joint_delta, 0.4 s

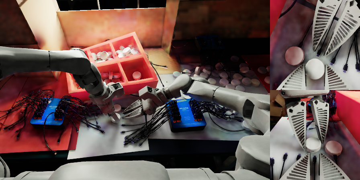R joints -28 -49 -88 -81 41 5 51, 462 20 28, -7 81 -58, 100 8 0, 21. L joints -10 41 114 -108 -98 57 10, 452 73 32, 10 -18 -98, -87 -49 0, 47. Camera -34 -32 801, 65 0 -76, -2 -100 -2

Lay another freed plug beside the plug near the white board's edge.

R498502500502497503498501 L500500500500500500500490
